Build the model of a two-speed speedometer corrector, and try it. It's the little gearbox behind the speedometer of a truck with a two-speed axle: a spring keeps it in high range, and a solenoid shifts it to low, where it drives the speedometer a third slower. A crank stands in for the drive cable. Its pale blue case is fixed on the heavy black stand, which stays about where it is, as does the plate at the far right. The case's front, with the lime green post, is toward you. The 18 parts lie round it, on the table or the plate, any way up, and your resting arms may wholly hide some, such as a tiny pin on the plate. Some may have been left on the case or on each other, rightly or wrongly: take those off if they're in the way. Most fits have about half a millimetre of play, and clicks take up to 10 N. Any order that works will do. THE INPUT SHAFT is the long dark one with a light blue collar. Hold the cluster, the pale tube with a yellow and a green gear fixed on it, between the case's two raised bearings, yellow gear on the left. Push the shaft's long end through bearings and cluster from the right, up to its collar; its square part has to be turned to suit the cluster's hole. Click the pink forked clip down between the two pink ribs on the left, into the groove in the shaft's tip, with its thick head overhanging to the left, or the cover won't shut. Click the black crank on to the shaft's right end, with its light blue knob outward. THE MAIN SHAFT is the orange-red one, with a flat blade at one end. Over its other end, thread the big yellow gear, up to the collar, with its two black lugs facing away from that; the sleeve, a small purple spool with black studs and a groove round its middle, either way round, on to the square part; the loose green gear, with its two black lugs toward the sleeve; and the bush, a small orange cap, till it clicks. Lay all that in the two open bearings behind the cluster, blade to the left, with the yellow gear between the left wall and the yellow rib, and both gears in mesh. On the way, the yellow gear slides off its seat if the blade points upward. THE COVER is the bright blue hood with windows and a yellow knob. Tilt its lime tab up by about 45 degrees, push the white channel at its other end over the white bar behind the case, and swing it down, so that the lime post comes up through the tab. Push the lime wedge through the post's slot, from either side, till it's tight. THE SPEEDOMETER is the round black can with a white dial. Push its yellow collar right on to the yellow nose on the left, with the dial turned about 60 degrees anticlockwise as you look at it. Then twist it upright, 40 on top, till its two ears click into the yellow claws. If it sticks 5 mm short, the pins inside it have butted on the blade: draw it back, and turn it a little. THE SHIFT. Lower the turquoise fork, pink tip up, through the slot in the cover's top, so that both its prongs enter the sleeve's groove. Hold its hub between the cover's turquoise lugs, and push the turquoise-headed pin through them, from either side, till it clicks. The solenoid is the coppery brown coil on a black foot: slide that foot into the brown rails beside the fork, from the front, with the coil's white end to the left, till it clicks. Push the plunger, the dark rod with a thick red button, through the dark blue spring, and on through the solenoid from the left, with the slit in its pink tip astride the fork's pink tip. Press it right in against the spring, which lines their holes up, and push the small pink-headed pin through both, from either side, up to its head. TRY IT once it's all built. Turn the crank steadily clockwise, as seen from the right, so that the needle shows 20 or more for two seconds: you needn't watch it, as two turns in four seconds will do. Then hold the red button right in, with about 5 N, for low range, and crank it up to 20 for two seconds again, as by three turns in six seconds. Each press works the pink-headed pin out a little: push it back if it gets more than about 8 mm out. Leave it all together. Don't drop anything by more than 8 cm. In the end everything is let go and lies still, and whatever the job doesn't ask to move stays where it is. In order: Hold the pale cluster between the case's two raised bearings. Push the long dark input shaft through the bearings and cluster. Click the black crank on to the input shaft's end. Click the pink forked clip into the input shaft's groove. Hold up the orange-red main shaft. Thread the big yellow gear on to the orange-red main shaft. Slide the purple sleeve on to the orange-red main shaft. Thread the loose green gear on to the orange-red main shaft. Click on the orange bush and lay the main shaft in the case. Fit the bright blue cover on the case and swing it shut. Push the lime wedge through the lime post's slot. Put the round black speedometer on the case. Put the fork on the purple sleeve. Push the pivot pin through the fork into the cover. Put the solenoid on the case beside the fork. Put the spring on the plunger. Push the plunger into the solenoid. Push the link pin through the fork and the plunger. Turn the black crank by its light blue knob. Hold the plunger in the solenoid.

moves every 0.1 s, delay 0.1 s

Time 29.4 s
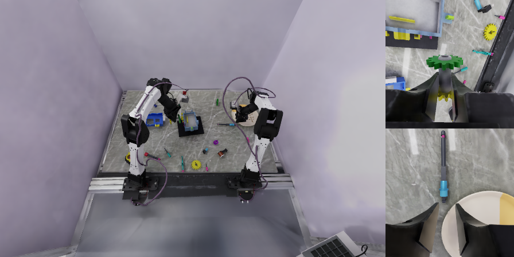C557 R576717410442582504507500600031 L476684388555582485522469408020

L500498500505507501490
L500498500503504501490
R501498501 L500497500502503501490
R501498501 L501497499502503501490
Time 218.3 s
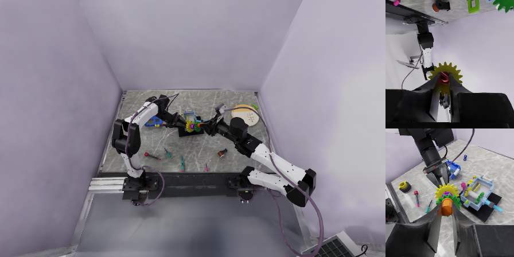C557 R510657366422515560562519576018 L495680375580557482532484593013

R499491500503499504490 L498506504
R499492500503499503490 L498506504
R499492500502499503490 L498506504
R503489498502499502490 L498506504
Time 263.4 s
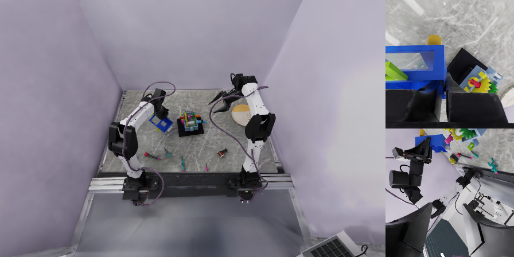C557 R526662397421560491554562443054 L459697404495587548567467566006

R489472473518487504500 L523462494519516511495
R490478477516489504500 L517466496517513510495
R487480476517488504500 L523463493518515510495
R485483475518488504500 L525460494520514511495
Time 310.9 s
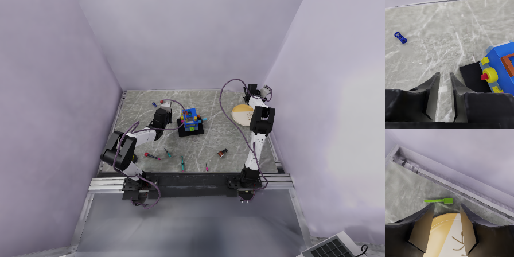C557 R628714454575552540546501411046 L462699412514535593599500485019

R498502500
R498501501
R498499502
R498499502
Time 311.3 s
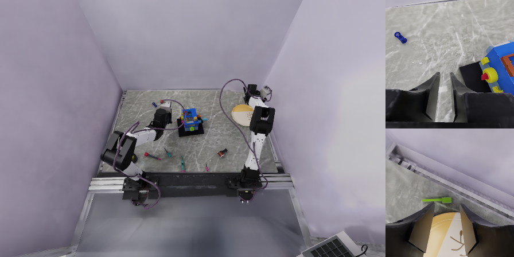C557 R628715453576553539546499411046 L462699412514535593599500485019

R498499502
R498499502
R499499501
hold
R502507503
R504513505
R505517506501499500500
R505517506
R506513505
R506509505
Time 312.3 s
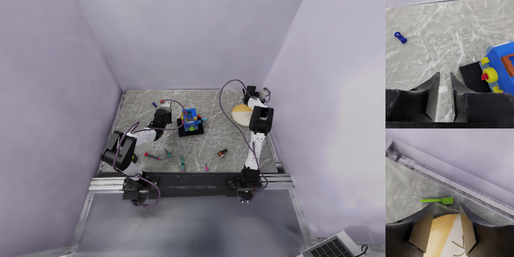C557 R629720455576553539546499411046 L462699412514535593599500485019

R507510504
R506510503
R505510503
R505510503
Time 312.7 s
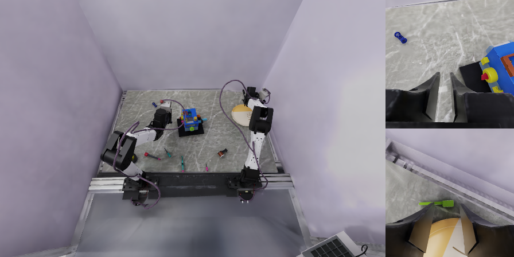C557 R630722455576552539545500411046 L462699412514535593599500485019

R504507503
R503505503
R503503502
R502502502
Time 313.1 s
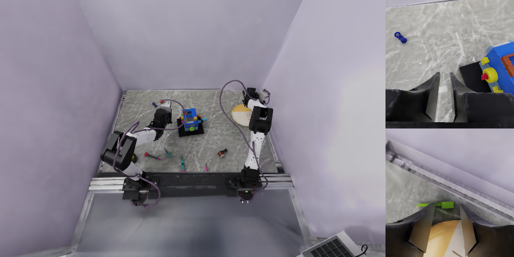C557 R630723455576552539545500411046 L462699412514535593599500485019

R502502502
R502503502
R502503501
R501503501
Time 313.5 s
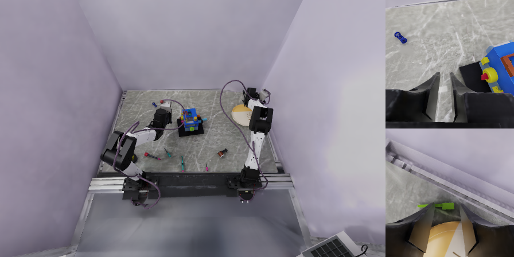C557 R631723456576552540546500411046 L462699412514535593599500485019

R499503500
R498503500
R498503499
R499502499
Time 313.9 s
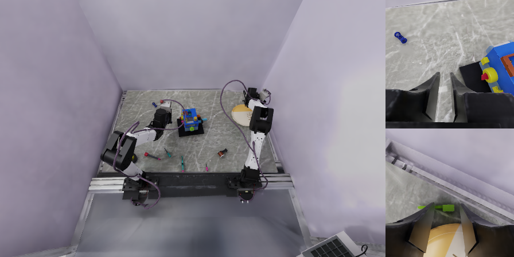C557 R631724456575552540547501412046 L462699412514535593599500485019

R499502499
R499502499
R499502499
R499501499
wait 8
R500500499500500500460
R500500499500500500460
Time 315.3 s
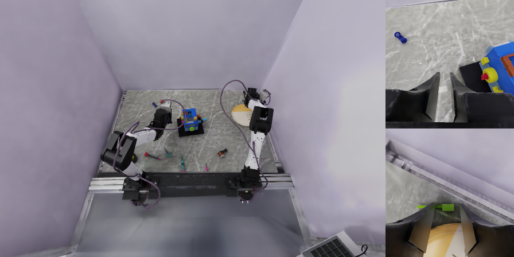C557 R631724456575553540547500412036 L462699412514535593599500485019

R500499500500500500465
R499500499499499500482
R499500499499499500482
R499500499499500500482
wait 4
R500487498 L501497487501502500500
R500475498 L502494474503503501500
R493466490499496500490 L506493461504504501500
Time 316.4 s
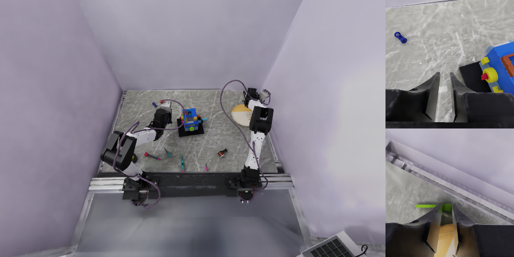C557 R631724456575553540547500412019 L462700410514535593599500485019

R486457483500492500490 L511489453506505501500
R482449479502489500490 L513487456507505501500
R478444480505487499490 L513492458507503501500
R474442486508485499490 L514497459506502501500
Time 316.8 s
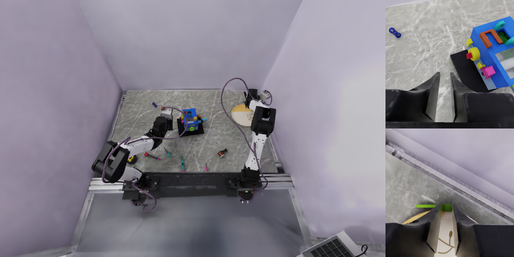C557 R628719446572557540552494415019 L467696396521531593597501478019

R469447486509484499490 L516500459506501501500
R466451488510484499490 L518502460506500500500
R465454488510484499490 L518502462506499499500
R465456489511485499490 L518502464506498498500
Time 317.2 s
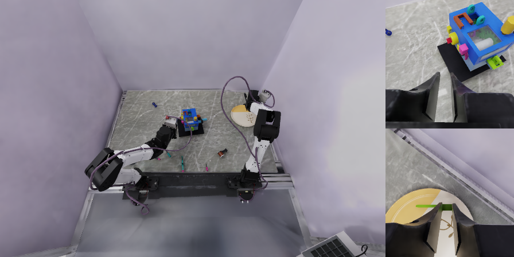C557 R619711436565558549564493423019 L476698383527527592596504471019

R464458489511485499490 L518503466506498497500
R463459488511486500490 L518503468506497496500
R462461488510486500490 L519504469505497495500
R461463488510486500490 L521509471504497496500
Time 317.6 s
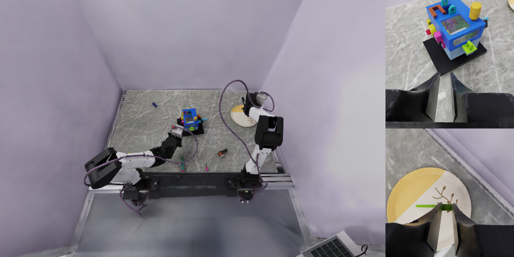C557 R608706428557558558574494432019 L486698372532522592594504466019

R460466487509486500490 L522513472504497497500
R460470486509486500490 L522515473504497497500
R459472486508487501490 L524515476504497496500
R458474486508487501490 L526513478504497494500
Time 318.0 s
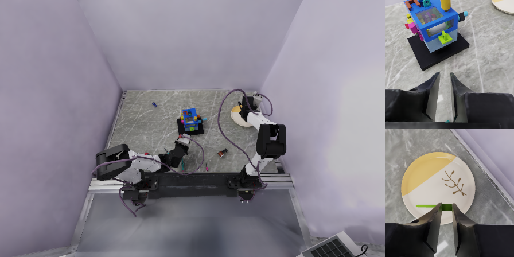C557 R596701420549557566582496443019 L496703362535519591593506463019

R458475486508487501490 L529511481504497493500
R457479484506487501490 L532506486504498492500
R457482482505488501490 L536502490505499490500
R457483483505488501490 L535501493504499489500
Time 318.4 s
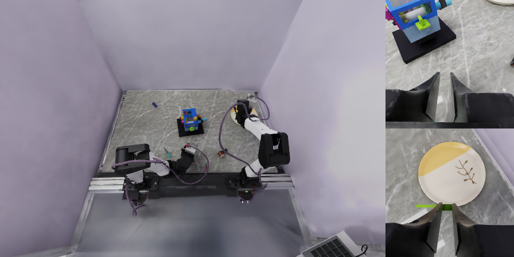C557 R583697414540556573589497454019 L506710356537517591592506461019

R457486482505488501490 L530502496504500490500
R458487482505489502490 L526502498503500492500
R459487483505490502490 L523500501503500493500
R458488485505490502490 L516498501503500495500
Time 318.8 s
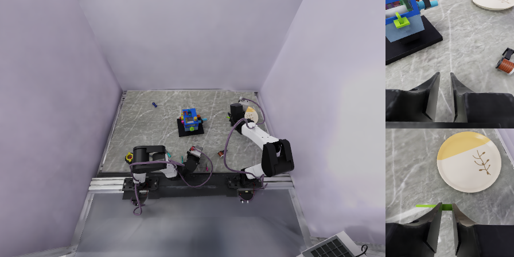C557 R567696406527556578595497470019 L515713356539512591592500460019

R458489485505491502490 L510497500503500497500
R458490485505492502490 L504496499
R458491487505492503490 L503496499
R458491488505492503490 L502498499
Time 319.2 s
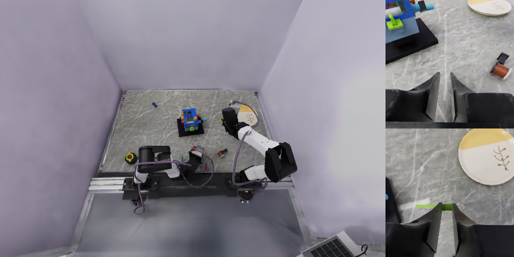C557 R554697400517556581598496482019 L516712356540509591592498460019

R459491489506492504490 L501499498
R458493491506491504490
R456494493505491504490
R456493497506491504490
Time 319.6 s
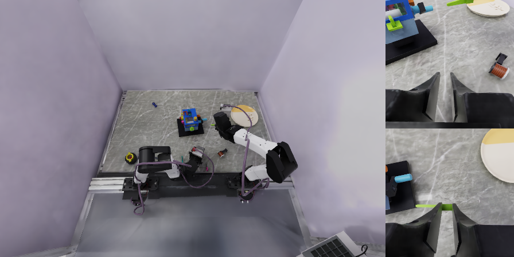C557 R541698394506557582600495496020 L516712356540509591592499460019

R454494501506490505490
R455494506506491505490
R462491509507492506490
R464488511507493506490
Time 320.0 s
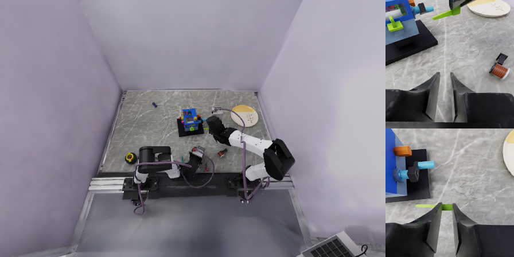C557 R531702391498558581600494507020 L516712356540509591592499460019

R466484513508493507490
R466484513507493507490
R467483513507493507490
R470481512507495507490
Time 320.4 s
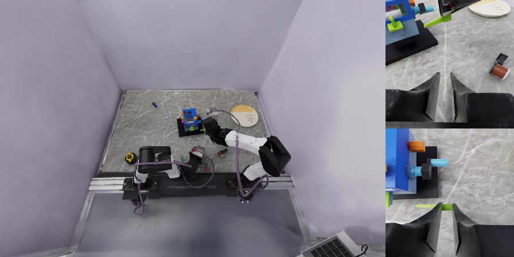C557 R525704391493558581599494512020 L516712356540509591592499460019

R472480512507496508490
R475480511507497508490
R476481511506498507490
R476482510506498507490
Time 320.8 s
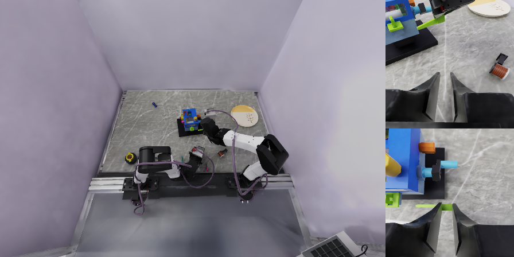C557 R522704391491557582599494515020 L516712356540509591592499460019

R476481510506499507490
R480482509506500507490
R483481510506500507490
R486481511506501507490
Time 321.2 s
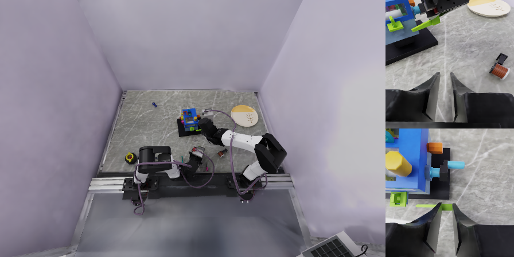C557 R519704391489557581598494517020 L516712356540509591592499460019

R487481511506501507490
R487481511506501507490
R488482511506501507490
R489483510505501506490
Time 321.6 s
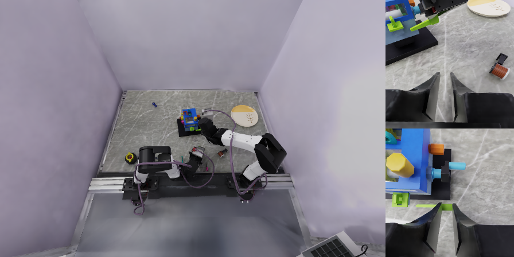C557 R518702392488556582598496517020 L516712356540509591592499460019

R492488507504501505490
R496494503502501503490
hold
R501502499
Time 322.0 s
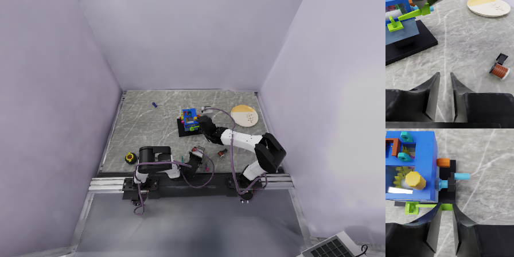C557 R515698394486552584599500517020 L516712356540509591592499460019

R502502499
R502503499
R502503499
R502503499
R502503499
R502502499
R502503499
R502503499
R502502499
R502502499
R501502499
R501503499
R501502499
R501502499
R500504499493499498490
R499506499487498498490
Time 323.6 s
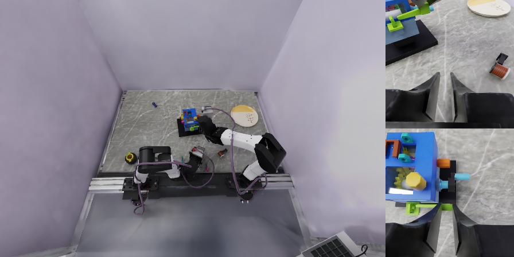C557 R516699393487554583599499516020 L516712356540509591592499460019

R495505499488498498490
R490500499492498501490
R488499496496498502490
R489498497497498503490
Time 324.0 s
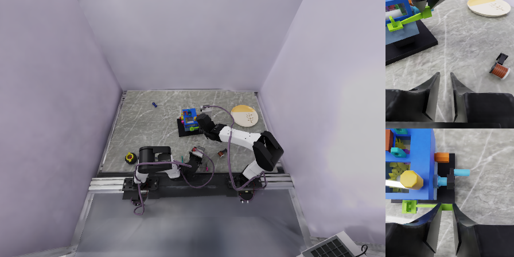C557 R516701393489560579599497516020 L516712356540509591592499460019

R490495500499498503490
R490492501500498503490
R490491501500498503490
R490492501500498503490
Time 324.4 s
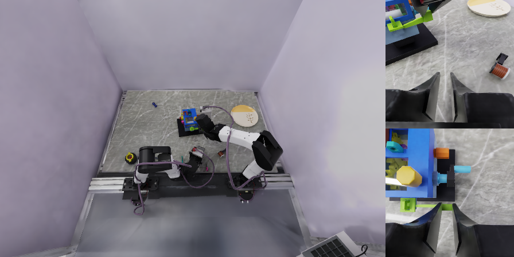C557 R516702393489561578599497516020 L516712356540509591592499460019

R490492501500498504490
R491493501501498504490
R492493501501499504490
R493493502501499503490
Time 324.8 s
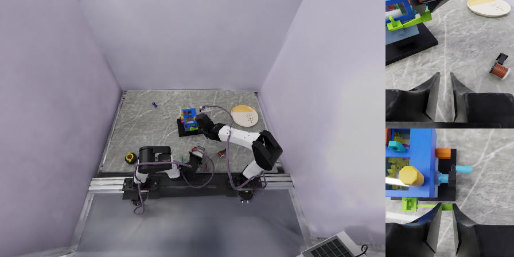C557 R515702393488562577598497517020 L516712356540509591592499460019

R493493502501499503490
R493494502501499503490
R494495502502499503490
R494495502502500503490
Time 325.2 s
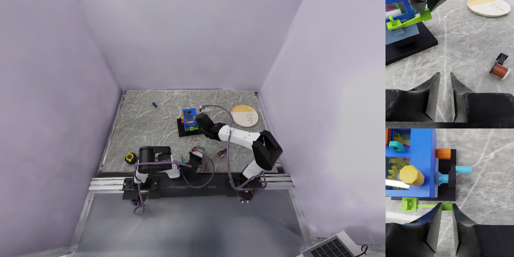C557 R515701393489562577598497517019 L516712356540509591592499460019

R495495502502500503490
R495495502502500503490
R495495502502500503490
R495495502502500503490
R495496502502500503490
R495496502502500503490
R495496502502500503490
R496496502501500503490
R499497502
R503498502501500502490
R507499502500500501490
R510499501
R511499501500500500490
R510498502501499501490
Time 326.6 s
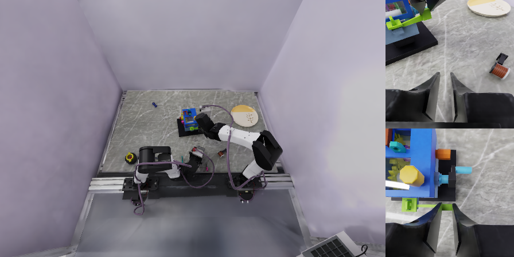C557 R515701393488562578599497517019 L516712356540509591592499460019

R510496503501499502490
R509497501
R511501499
R512502498500502497490
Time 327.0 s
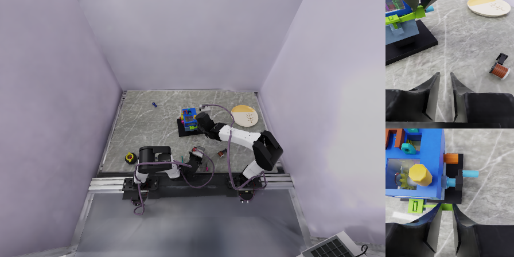C557 R512700393482561578598503520019 L516712356540509591592499460019

R515502500500503497490
R515502500500503497490
R515502500500503497490
R515502500500503497490
R515502500500503497490
R514502500500502497490
R513502499500502496490
R512502499499502496490
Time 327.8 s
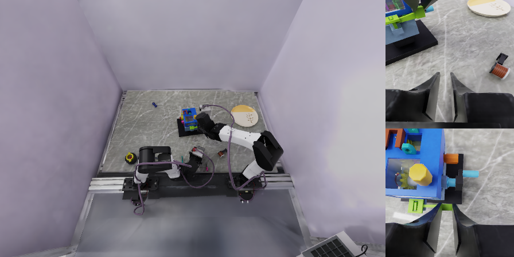C557 R512700393482560578598504520019 L516712356540509591592499460019

R511502499499502496490
R511501499499501496490
R510502499499501496490
R508502499499501496490
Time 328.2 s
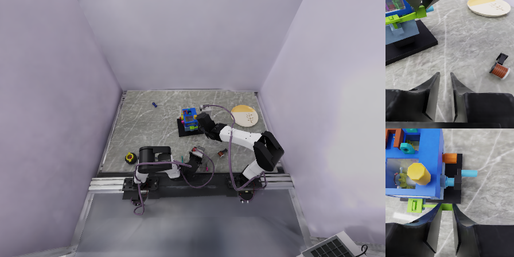C557 R514699393483560578598504519019 L516712356540509591592499460019

R505502499499501497490
R503508498498500496490
R502511498497500495490
R502510498498499496490
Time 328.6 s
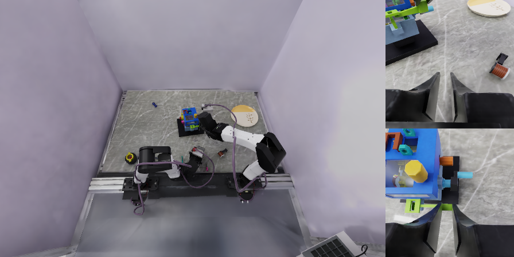C557 R515697394483559579598504518019 L516712356540509591592499460019

R501510498498499496490
R499509499498499497490
R499508499498499498490
R499506498
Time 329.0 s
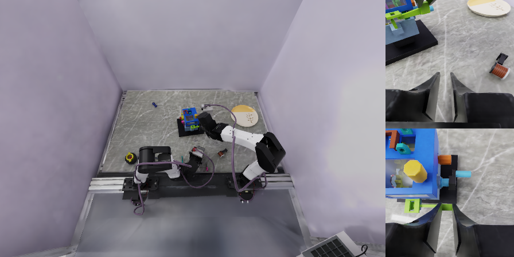C557 R515699394485560579598501518019 L516712356540509591592499460019

R499503498
R499501498
hold
R499498501497500500490
R499496502496500500490
